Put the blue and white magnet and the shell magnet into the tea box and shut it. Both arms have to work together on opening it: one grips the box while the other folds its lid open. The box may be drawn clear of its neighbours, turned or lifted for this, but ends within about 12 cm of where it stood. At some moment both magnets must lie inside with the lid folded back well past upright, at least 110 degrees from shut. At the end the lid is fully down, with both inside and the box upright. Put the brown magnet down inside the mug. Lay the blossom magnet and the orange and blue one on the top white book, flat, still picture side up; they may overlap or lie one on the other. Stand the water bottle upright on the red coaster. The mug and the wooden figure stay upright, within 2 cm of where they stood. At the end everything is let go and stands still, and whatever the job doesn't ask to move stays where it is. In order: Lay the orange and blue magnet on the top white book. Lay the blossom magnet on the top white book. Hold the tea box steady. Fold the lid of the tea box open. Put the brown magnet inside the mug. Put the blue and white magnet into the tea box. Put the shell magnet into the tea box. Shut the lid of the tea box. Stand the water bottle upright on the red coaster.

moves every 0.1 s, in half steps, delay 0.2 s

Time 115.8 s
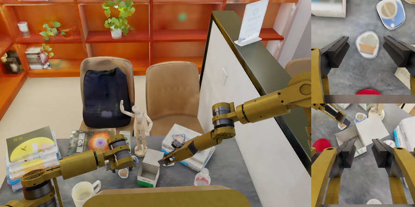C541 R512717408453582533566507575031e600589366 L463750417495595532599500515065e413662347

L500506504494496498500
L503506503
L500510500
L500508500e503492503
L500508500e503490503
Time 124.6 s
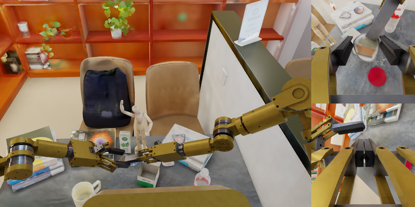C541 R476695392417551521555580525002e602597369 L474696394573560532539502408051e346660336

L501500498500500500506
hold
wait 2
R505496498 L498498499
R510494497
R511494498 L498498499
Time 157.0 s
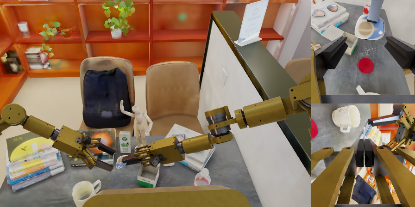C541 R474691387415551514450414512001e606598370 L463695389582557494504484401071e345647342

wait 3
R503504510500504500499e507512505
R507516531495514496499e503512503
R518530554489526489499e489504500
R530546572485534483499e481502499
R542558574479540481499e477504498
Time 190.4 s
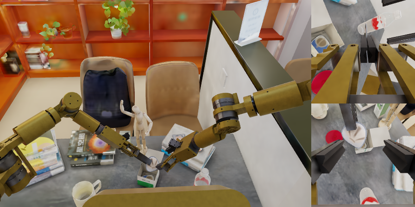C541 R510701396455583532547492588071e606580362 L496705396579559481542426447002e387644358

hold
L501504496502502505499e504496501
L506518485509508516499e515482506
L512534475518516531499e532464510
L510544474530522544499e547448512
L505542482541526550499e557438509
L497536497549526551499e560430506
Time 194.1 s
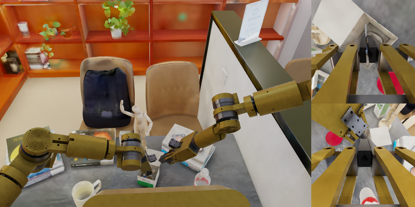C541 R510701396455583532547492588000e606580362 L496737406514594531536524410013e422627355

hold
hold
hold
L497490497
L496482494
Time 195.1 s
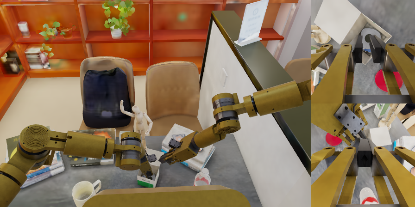C541 R510701396455583532547492588000e606580362 L496733404514594531535524410014e421624355

L499486502
L499486502
L500488500
L500490500
L499490502
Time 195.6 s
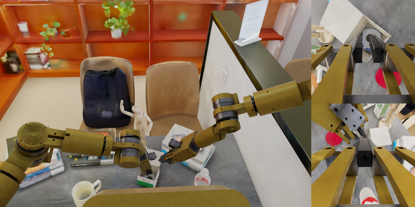C541 R510701396455583532547492588000e606580362 L496730404514594531536525410014e420622356

L500490500
L502492501
L501492503
L500494500
L500494500
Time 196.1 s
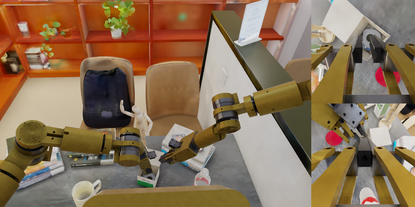C541 R510701396455583532547492588000e606580362 L496728404514594531536524410014e420621356

L499494502
L499494502
hold
L500496500500500500540
L500494500500500500540
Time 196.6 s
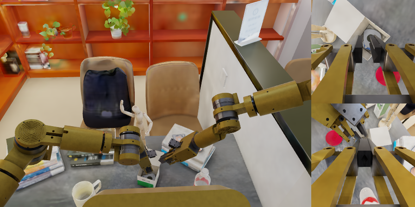C541 R510701396455583532547492588000e606580362 L496726404514594531536525410014e420620356

L500494500500500500540
L500494500500500500540
L500496500501500498533
L502496501501500498518
L499494502500500500505
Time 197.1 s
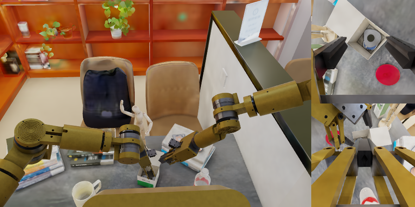C541 R510701396455583532547492588000e606580362 L496725403514594531536524410086e420619356

L499496502
hold
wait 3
L495506496499498502500e502504501
L483522489500496504500e502516501
L471540480503492508500e500534500
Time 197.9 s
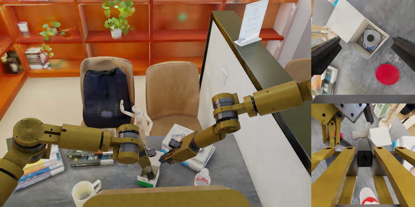C541 R510701396455583532547492588000e606580362 L495725404514594531536524410090e419620356

L462552470506490511500e500550500
L462558464508490512500e499560497
L469556462510488506500e498568493
L481546460515486501500e495572492
L492536460517486496500e496574488
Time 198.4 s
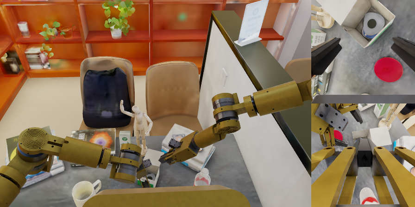C541 R510701396455583532547492588000e606580362 L487735399503592539543534416090e419630356

L504526461515486489500e495570485
L511516461514488486500e493562484
L513506466512490485500e495554485
L513502473508492486500e496540488
L509502482504494491500e499524491
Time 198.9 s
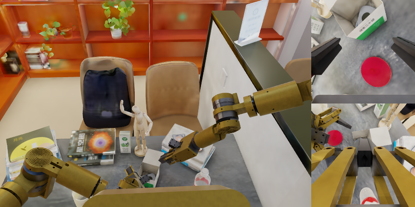C541 R510701396455583532547492588000e606580362 L487740391505584554557542429090e418646353

L503502493e502510494
L500502496
hold
hold
hold
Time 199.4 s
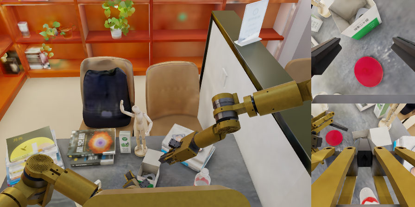C541 R510701396455583532547492588000e606580362 L488740388507582556562541433090e416652351

L501502503501498498500e501506498
L503506508504490489500e494520493
L506510511509480476500e484540487
L505514510510472468500e476556480
L502516505508470462500e470564473
L502514501510470459500e467566470
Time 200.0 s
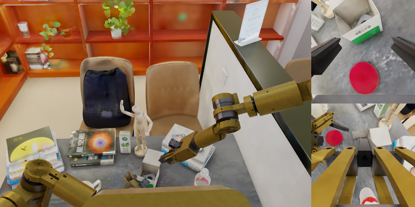C541 R510701396455583532547492588000e606580362 L490740391512578562575534443090e414657349

L497512497508470458500e467564468
L495510492506474464500e470556467
L493508491504480472500e477544472
L495508492502490484500e483526483
L496506494e490510494
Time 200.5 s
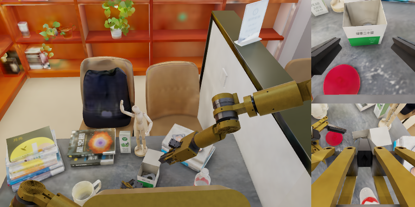C541 R510701396455583532547492588000e606580362 L491740392521566572595505468090e407672342

L496502499
hold
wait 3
L503508508
L507516516
L505518521
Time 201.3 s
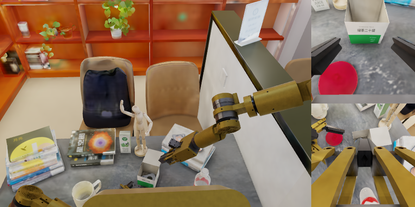C541 R510701396455583532547492588000e606580362 L491741391522564573596500471090e405675340

L505516521
L505516519
L504510512500498500500
L504508512
L505508515
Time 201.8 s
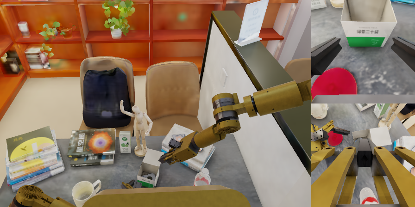C541 R510701396455583532547492588000e606580362 L492746396522564573596500472090e405675340

L502508516
L503508514
L504506512
L504506512
L503506510
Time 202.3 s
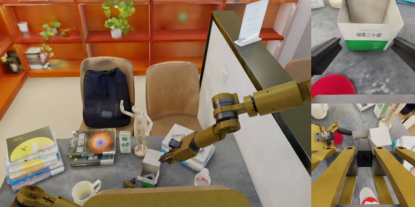C541 R510701396455583532547492588000e606580362 L493748400521564573596500472090e407674340

L503504510
L503504508
L503502508
L502502507
L502502507
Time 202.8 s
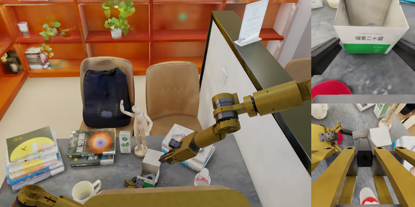C541 R510701396455583532547492588000e606580362 L494750402521564573596500472090e407674340

L502504505
L502502505
L501500503500500500485
L500500500500500500485
L500500500500500500489
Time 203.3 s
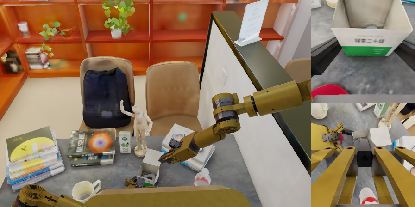C541 R510701396455583532547492588000e606580362 L494750404521564573596500472088e408674340

L500500500500500500493
L500500500500500500493
L500500500500500500493
L501500503
L500500504
L500500504
L500500504
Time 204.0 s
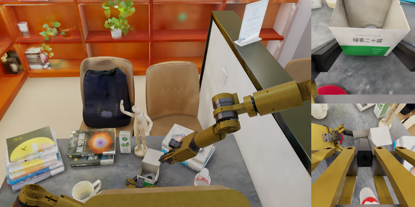C541 R510701396455583532547492588000e606580362 L494750404521564574596500472082e408674340

L500498504
L502498505
L502500507
L500500506
L500500504
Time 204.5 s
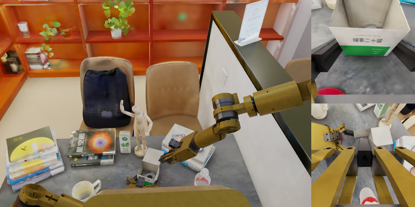C541 R510701396455583532547492588000e606580362 L494750405521564573596500472082e408673341

L502500505
L500498504
hold
hold
hold
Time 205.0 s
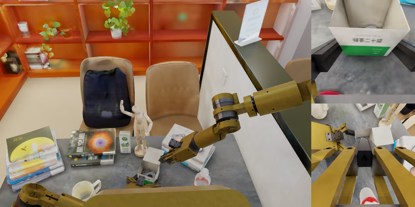C541 R510701396455583532547492588000e605581363 L494750406521564574596500472082e408673341

hold
R500518517503498499500e493512506
R504566555506496496500e476542518
R517626595512494492500e456580530
R533668609516488487500e442608533
R545676595520482482500e441616524
R546652569520480482500e449602515
R528600532512482485500e467568507
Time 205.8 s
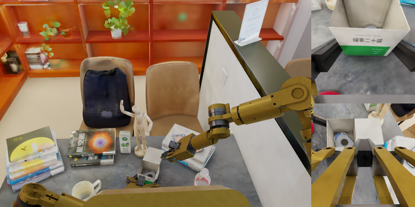C541 R514726418457582538538478590000e598595368 L494750406521564574596500472082e408673341

R516544508503494493500e487530501
R503510499
hold
hold
hold
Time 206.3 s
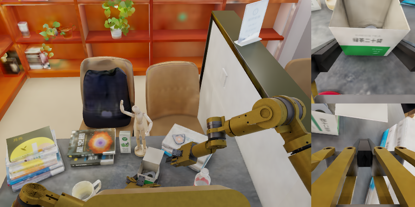C541 R519743425460582540528469591000e592609370 L494750406521564574596500472082e408673341

R488502504
R478502507
R474500507
R474500507
R474502507
R486490503
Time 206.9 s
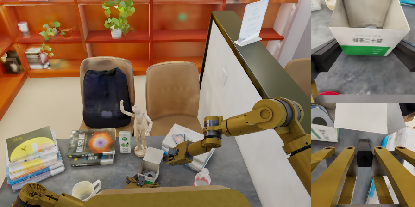C541 R513742427460582541527468591000e592611370 L494750406521564574596500472082e408673341

R497476501
R500474504
R499474504e496474494
R498472499e494470493
R500470500
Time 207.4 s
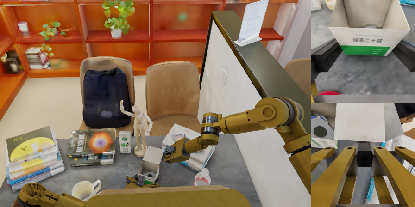C541 R512739427460582540528469591000e593611370 L494750406521564574596500472082e408673341

R500480500
R498482495
R496478488
R494474487
R494476489
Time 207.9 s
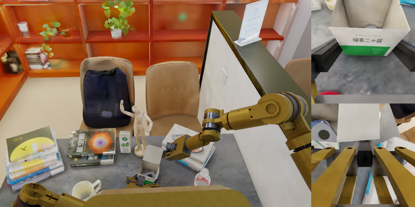C541 R512733426460582540528469591000e592605369 L494750406521564574596500472082e408673341

R493482484
R493486480
R492486477
R492486476
R495490485
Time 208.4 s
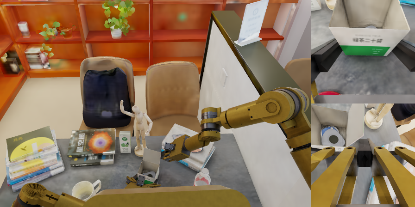C541 R509728420460582540529470591000e587597365 L494750406521564574596500472082e408673341

R495496485
R492500476
R491500473e481488488
R495500479e502498501
R491500479
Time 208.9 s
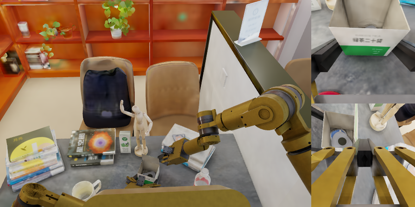C541 R508727414460582541528469591000e580593361 L494750406521564574596500472082e408673341

R492506477
R490508475e509512510
R493504484e530518522
R492506486
R496512488
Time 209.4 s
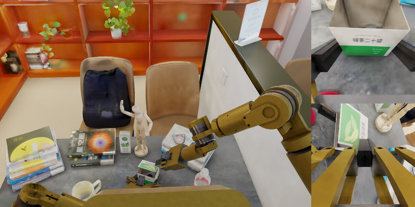C541 R505728409460582541527469591000e580593361 L494750406521564574596500472082e408673341

R495514485
R497514486e517526517
R498512489e523528519
R495510490
R498494495499502502540
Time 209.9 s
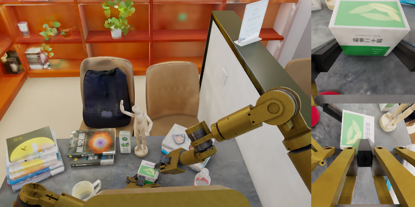C541 R505731407460582541527468591000e582597364 L494750406521564574596500472082e408673341

R499478497500500500540
R500470500500500500540
R500470504502500501540e520486503
R499480504502500501540e522498509
R498492499499502502536
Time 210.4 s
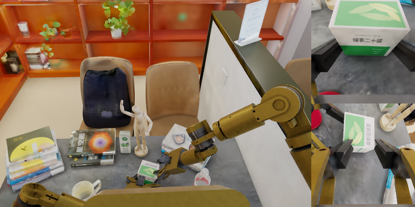C541 R505728406460582541528469591048e584596364 L494750406521564574596500472082e408673341

R500498500500500500519
R500498500500500500507
R500498500
hold
hold
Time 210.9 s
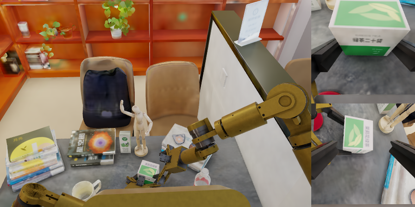C541 R505726406460582541528468591089e586595365 L494750406521564574596500472082e408673341

L500502500500500500514
L500502500500500500509
L500500500500500500507
hold
hold
hold
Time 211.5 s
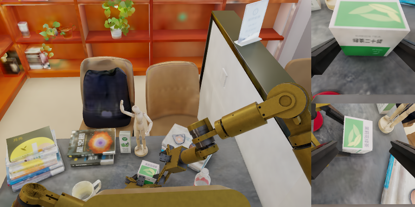C541 R505726406460582541528468591089e586595365 L495750406521564574596500472089e408673341

hold
L497492490
L496484481
L495482479
L495482479
L497488486
L497488486
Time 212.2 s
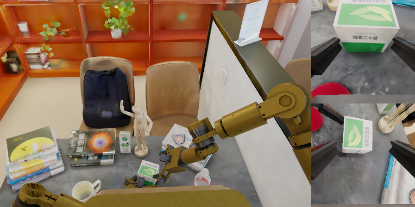C541 R505726406460582541528468591089e586595365 L494747402521564573596500472089e408673341

L495484481
L495484479
L495484479
L498488484
L500486494
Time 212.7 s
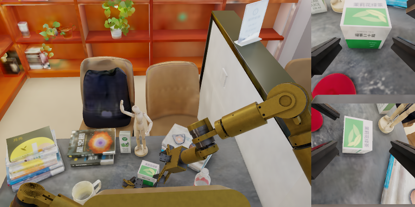C541 R505726406460582541528468591089e586595365 L493743398521564574596500472089e407673341

L500480500
L502486501
L500494500
hold
hold
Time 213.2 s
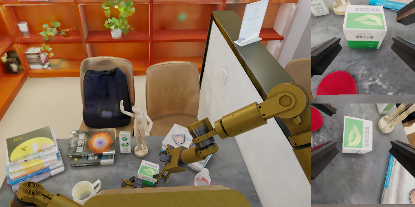C541 R505726406460582541528468591089e586595365 L493739396522564574596500472089e406672342

hold
L486492503497498503500e496494505
L448472508491496513500e485482516
L414446505485496522500e475470527
L403432495482498525500e469462531
L415432487482504523500e472464528
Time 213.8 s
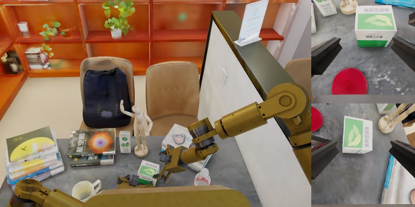C541 R505726406460582541528468591089e586595365 L481734397513571569596509473089e404669345

L449450489489506513500e478476517
L484478498e491490507
L497494501
hold
hold
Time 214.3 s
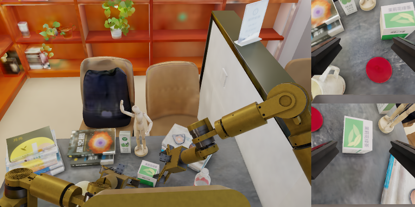C541 R505726406460582541528468591089e586595365 L469724395506578562594517470089e399664349

hold
L489504500497500503500e493498502
L464508499491502507500e474494505
L435510496481506510500e448490508
L411506491474510511500e424484509
L396498486470512510500e407478507
L393486476470516506500e397474501
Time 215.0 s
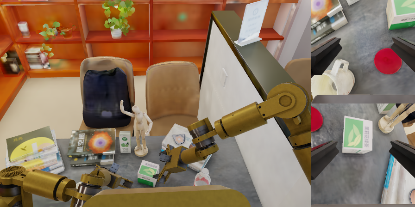C541 R505726406460582541528468591089e586595365 L460727393503585553591520463089e391662350

L398470469470520501500e389472494
L407458462474524496500e390470485
L423448460479526492500e395470479
L435446462487526491500e407472475
L448448467493524491500e423476472
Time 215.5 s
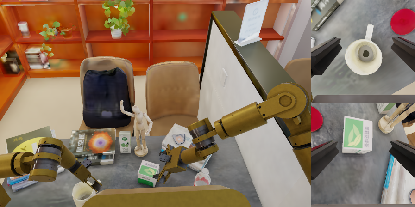C541 R505726406460582541528468591089e586595365 L435721382509596526579509439089e366656349

L461458474497518492500e442482478
L478474485498508495500e465490484
L491490496e487496495
hold
hold
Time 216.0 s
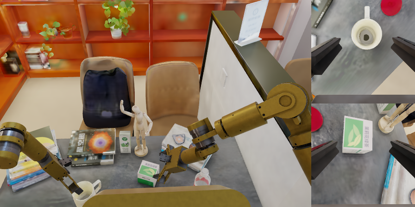C541 R505726406460582541528468591089e587595365 L425711375519597517567500426089e350651344

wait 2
R514494503498502499500e512494502
R552476503494508498500e544474504
R593452497488516498500e584452505
R616432483484520498500e617438498
R618422460480520501500e635438488
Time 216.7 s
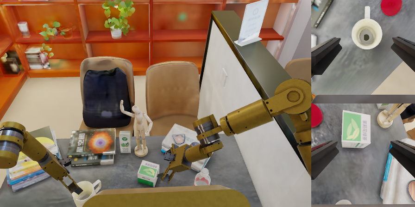C541 R513723405463584539531472591089e593592365 L425711375519597517567500426089e350651344

R604420435477516504500e642448478
R583428423478510507500e633462472
R557442430484504509500e607476473
R530464456491502507500e566488480
R510484485e524496492
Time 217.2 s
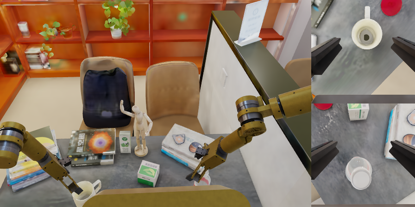C541 R541705386466591525543491590089e625579361 L425711375519597517567500426089e350651344

R501494498
hold
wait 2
R509494499498500499500e517506500
R528480494493502502500e560522495
R535470486489504506500e590536490
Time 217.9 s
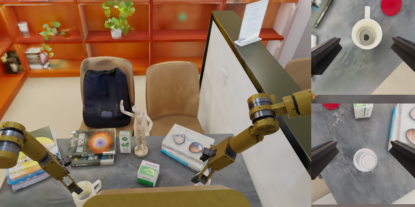C541 R543703384465591523543493590089e633578359 L425711375519597517567500426089e350651344

R526472489490502509500e577534489
R508486497495502507500e537516493
R501496503
hold
hold
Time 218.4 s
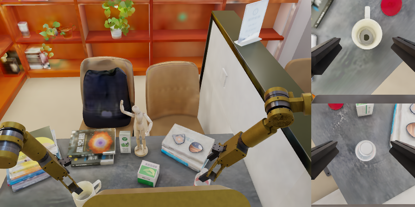C541 R549698382462591518545501590089e646584358 L425711375519597517567500426089e350651344

hold
R500512500
R501524503
R501530503
R501530503
R501530503
R502524501
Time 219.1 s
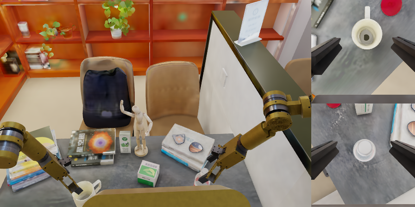C541 R549703383462591518544501590089e646586359 L425711375519597517567500426089e350651344

R503524499e500524511
R500528500e499528513
R498530499
R501530498
R501530498
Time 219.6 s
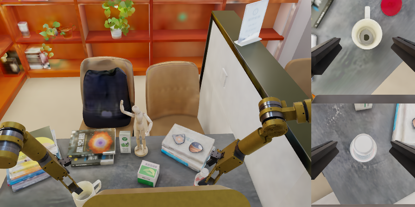C541 R549709383462591518544500590089e645590362 L425711375519597517567500426089e350651344

R501526498
R503526499
R501526498
R501528496e500528511
R501526498e503530510
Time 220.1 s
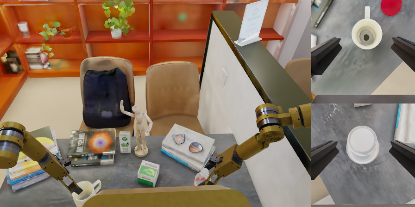C541 R549716384462591518545501590089e644595364 L425711375519597517567500426089e350651344

R499522497
R501520498
R501518498
R501512498
R501506498501498498460
